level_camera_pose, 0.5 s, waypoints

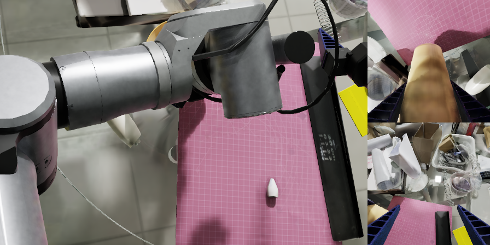R 412 684 309, -14 61 78, 99 2 16, 103. L 192 813 285, 4 96 27, -48 25 -84, 79. Camera 915, 22 95 22, 97 -22 0
R603671327486561578599502516103 L548703321504596527452525416079

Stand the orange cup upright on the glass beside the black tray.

L531701324463582544425502434039
